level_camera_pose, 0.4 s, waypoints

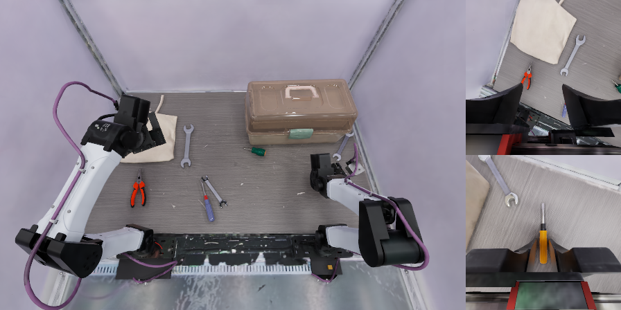R 378 843 358, 66 63 40, 43 12 -90, 31. L -301 616 393, -32 75 58, 91 5 42, 90. Camera 864, -1 87 49, 100 1 0
R594711339566563540543512410031 L425654348468575558591505542090

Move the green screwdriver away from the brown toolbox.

R591706337564565540543513411031
